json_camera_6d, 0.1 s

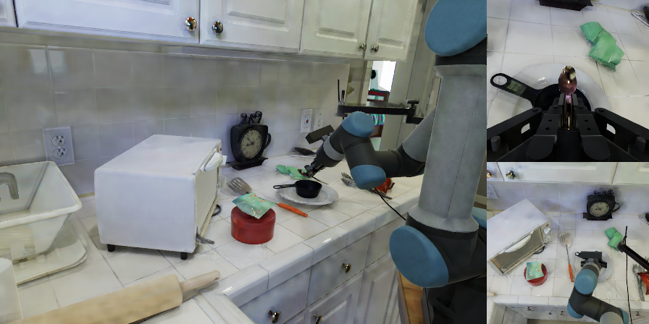R 229 35 1065, -25 47 85, 83 -34 44, 7. Camera 441, 5 -95 -30
{"arm": {"position": [0.229, 0.035, 1.065], "rotation": [-0.492, -0.817, 0.302, 0.833, -0.340, 0.438], "gripper": 0.007}}

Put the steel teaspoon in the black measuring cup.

{"arm": {"position": [0.227, 0.039, 1.069], "rotation": [-0.492, -0.814, 0.308, 0.833, -0.338, 0.438], "gripper": 0.000}}
